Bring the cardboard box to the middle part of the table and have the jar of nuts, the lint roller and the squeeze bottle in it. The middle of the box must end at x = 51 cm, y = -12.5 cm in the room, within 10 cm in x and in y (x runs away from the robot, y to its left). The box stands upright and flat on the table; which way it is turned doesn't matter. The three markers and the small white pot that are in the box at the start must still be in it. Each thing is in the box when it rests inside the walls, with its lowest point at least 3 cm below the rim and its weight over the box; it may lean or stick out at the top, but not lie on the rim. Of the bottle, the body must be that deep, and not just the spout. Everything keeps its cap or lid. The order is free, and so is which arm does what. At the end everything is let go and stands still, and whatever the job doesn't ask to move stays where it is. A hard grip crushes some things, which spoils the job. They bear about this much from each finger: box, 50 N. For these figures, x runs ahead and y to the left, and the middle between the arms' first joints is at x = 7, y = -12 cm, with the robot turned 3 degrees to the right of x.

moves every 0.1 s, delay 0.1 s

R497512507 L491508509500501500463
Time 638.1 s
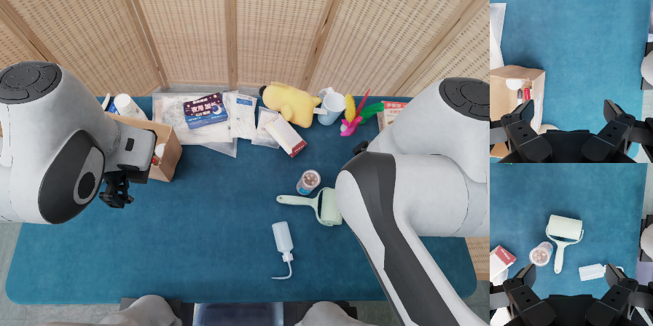C568 R565642290503600499500499400085e561556173 L442641295497600499492499400085e436556177

R493524514 L482516518500502499463
R490535519500499501500 L474523525500503499466
R487544522 L467530529499504499475
R485548524 L465533531498505500484
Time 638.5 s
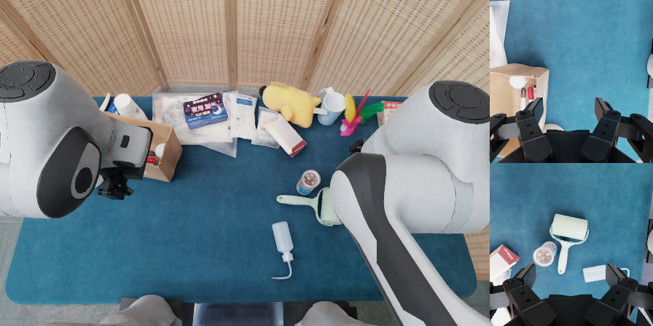C568 R564646293503600501501501400085e561555176 L438644299498600501491501400059e436555181

R484547524 L466533532498505500493
R484547525 L466531533498505500500
R483546525499501502500 L466530535499505500500
R484545524 L466529534499505500500
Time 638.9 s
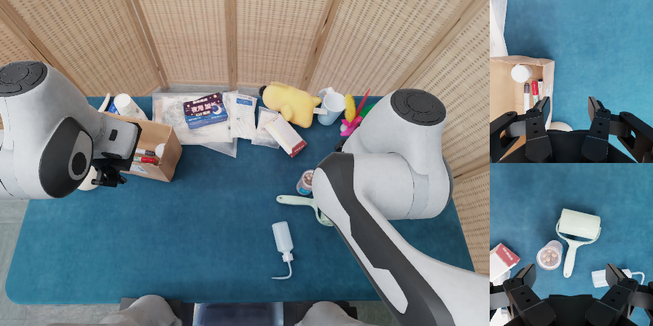C568 R561658300503600501502501400085e561551189 L430652306499600501487500401047e435551192

R484543523 L468528532499505500500
R486539521 L471526529499504501500
R487533519498501502500 L474523526499504501500
R490523515 L481516519499503501500
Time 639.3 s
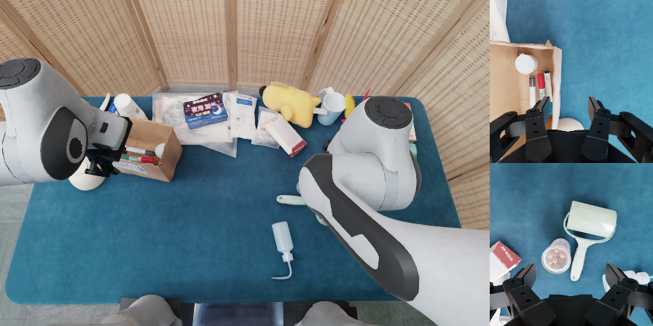C568 R558668305502600501503501400085e561548200 L422659313500600501484501401047e434548204

R491518514 L484514516499503501500
R491515513 L486512514
R491514512 L486511513
R491514511 L486510511
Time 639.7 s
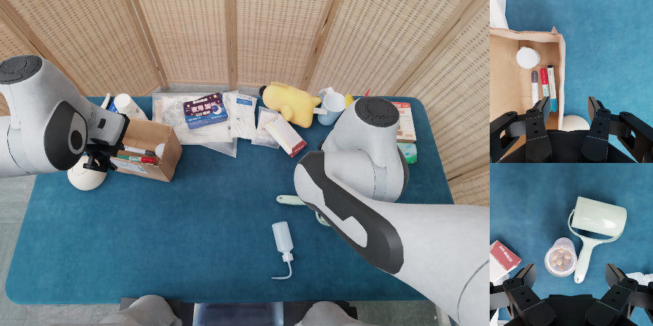C568 R557674308502600500504500400085e561548209 L418663318500600500483500402047e434548212

R491514510 L487510511500502500500
R492513510 L488510510
R492513509 L489510510
R492513509500502502500 L490510510500502500500
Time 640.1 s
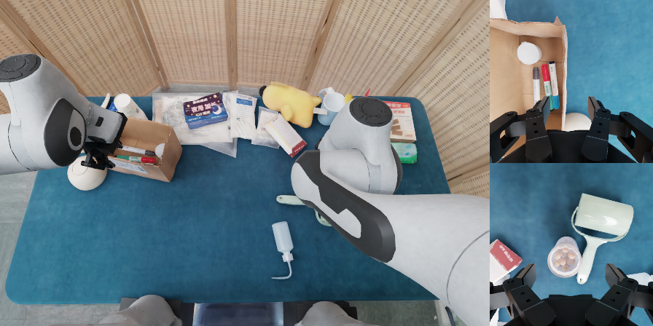C568 R556677309502600500504500400085e561548212 L416664320500600500482500402047e433548215

R493511508 L492508508
R494508506 L494506506
R494506505 L495505505
R494504505 L495504504
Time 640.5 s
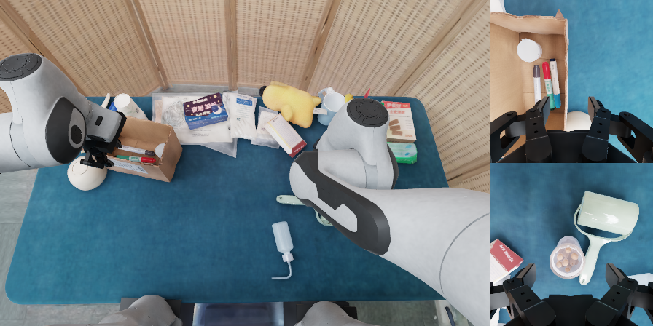C568 R556679311501600500503500400085e561548215 L414666321499600500481499402047e433548217

R495504504 L496504504
R495504504 L496504503
R495504503 L497504503
R497503503 L498503502
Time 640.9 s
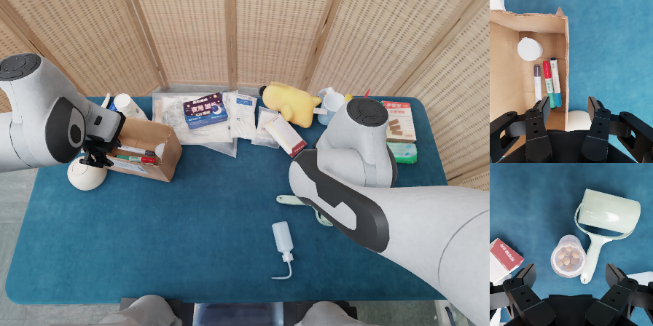C568 R555679311500600500503500400085e561548216 L414666322499600500480500402047e433548218

R498502502 L499501501
L501500501
hold
hold
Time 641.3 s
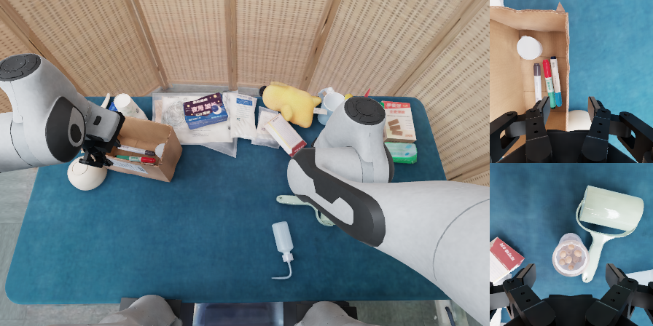C568 R554680312500600500502500400085e561548217 L413667322499600500480500402047e433548219

hold
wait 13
R500515499 L501513500
R500531501 L501526501
R500544502 L501537502
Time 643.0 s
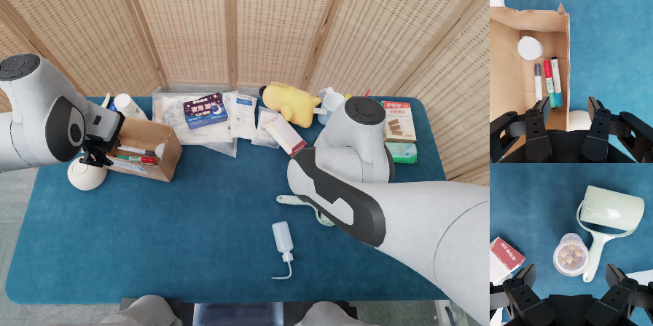C568 R554680312500600501502501400085e561548218 L413667322500600500480500402047e433548220

R500548502 L501546502
R500545503 L501548502
R500532503 L500543502
R501520504 L499537501
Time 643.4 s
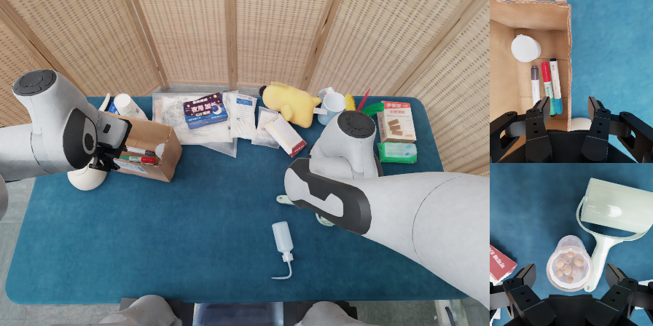C568 R554690312499600501502501400085e561549225 L414676323500600500480500402047e433549226

R501510505500499499460 L499524501500501500460
R501505505500499499460 L499514501500501500460
R501503505500499499460 L500507501500501500460
R501503505500499499460 L500504501500501500465
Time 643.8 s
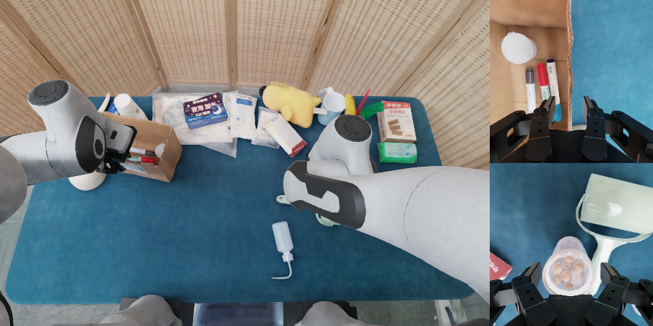C568 R554694312499600500501500400067e561550229 L414685323500600499480499402031e433550232

R501503505500499499460 L500503501500501500474
R501503504500499499460 L500503501500500500483
R501503503500500499460 L499503501500500500492
R501502502500500499460 L499503500
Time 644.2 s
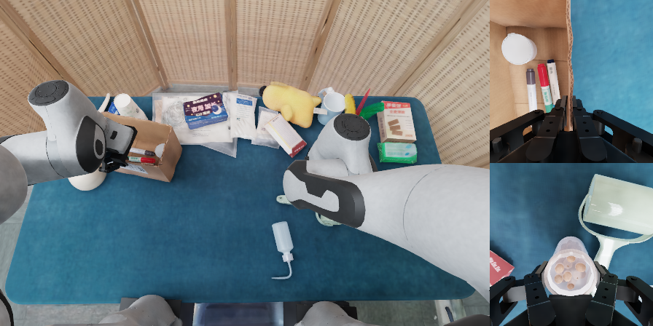C568 R554694312500600500502500400051e561550230 L414685323500600499479500402004e433550233

R501502501499500500460 L499503500
R501502501 L499503500
R501481500 L499491500
R501460500 L499480500
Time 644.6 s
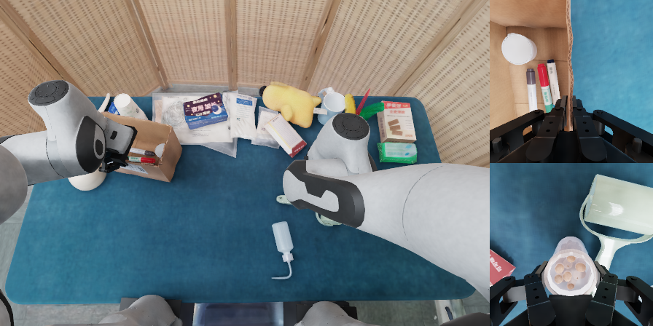C568 R554694313500600500502500400051e561550229 L414685323500600499479500402004e433550232

R501447499 L499472500
R501438497 L499465500
R501450494 L499467499
R500466491 L499472498
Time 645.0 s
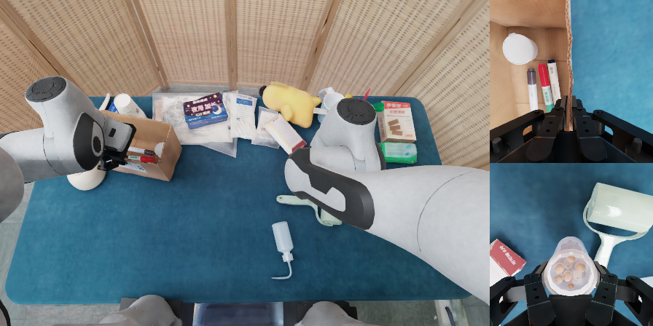C568 R554686315501600500502500400051e561549225 L414683324500600499479499402004e433550232

R500482489 L499479497
R499492489 L499484496
R499496490 L498487496
R499497493 L498491497
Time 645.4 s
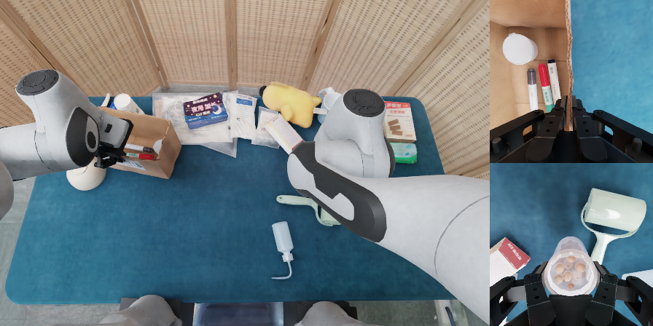C568 R554678314501600500502500400051e561548218 L414677324501600500479500402004e433549228

R499498495 L498495498
R500498498 L498499499
L499502500
L499503500
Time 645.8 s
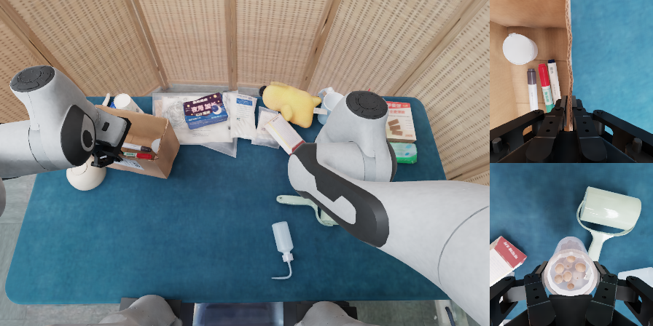C568 R554677313500600499502499400051e561548216 L414675323500600500479500402004e433549225

L500503500
L500503500
L500503500
L500503500
L500503500
L500503500
L500502500
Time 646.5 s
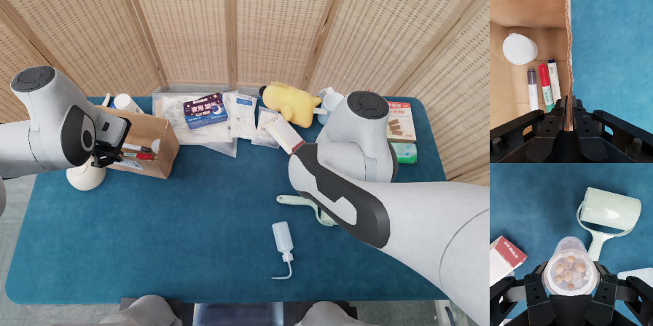C568 R554677313500600499502499400051e561548215 L414675323500600499479499402004e433549226

hold
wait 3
L515500498
L529500495
L542500492
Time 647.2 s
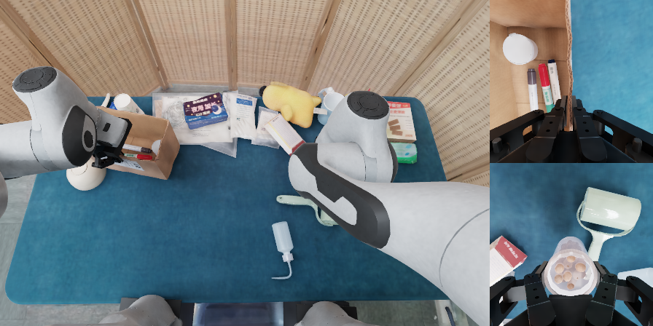C568 R554677313500600499502499400051e561548215 L414676323500600499479499402004e433549226

L551499488502499500496
L553497485502498500496
L551495483503497500496
L549494482503496500496
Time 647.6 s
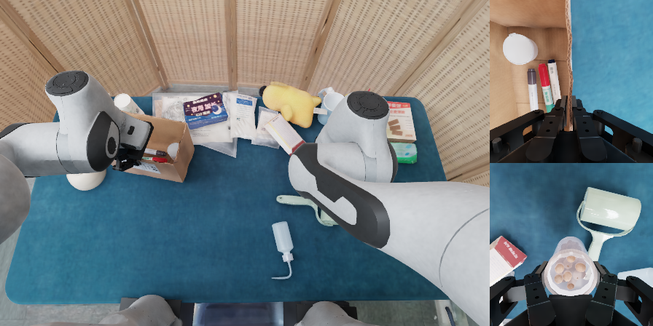C568 R554677313500600499502499400051e561548215 L426677321500600497480497402004e435549225

L548495482503495500496
L547495481503494499496
L548496481502494499496
L549496481502494499496
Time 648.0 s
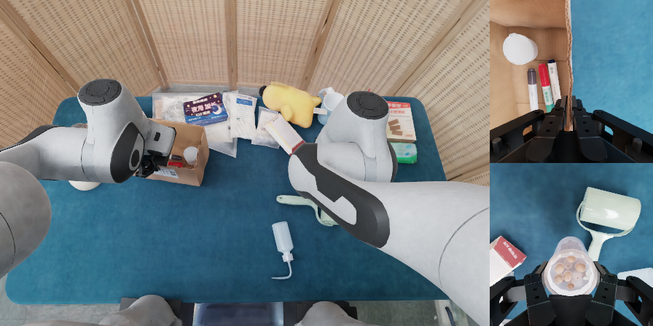C568 R554677312500600499502499400051e561548216 L442677316499600498485498401004e437548220

L549496482502494498496
L550497482502494498496
L550497482502493498496
L549497482502493498496
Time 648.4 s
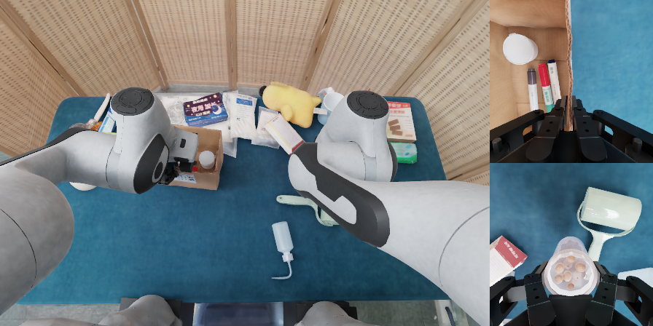C568 R554677313500600499502499400051e561548216 L456677312498600498490498401004e439548218

L550497482502493498496
L550497482502493498496
L549497482502493498496
L548502482502493498496
